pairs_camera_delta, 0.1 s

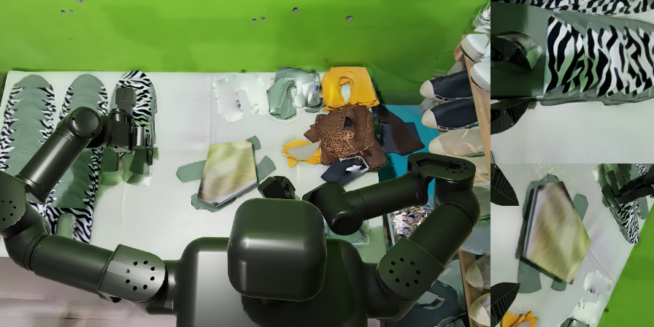R 35 75 1152, -46 -32 83, 74 -65 16, 94. L -317 -53 1246, 0 15 99, 100 -1 0, 38. Camera 1207, 0 -32 -95

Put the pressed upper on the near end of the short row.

R: position x=+0 y=+0 z=+0 | L: position x=+0 y=+4 z=+11 rotation rx=+0.1 ry=+0.0 rz=+0.1 grip=-14
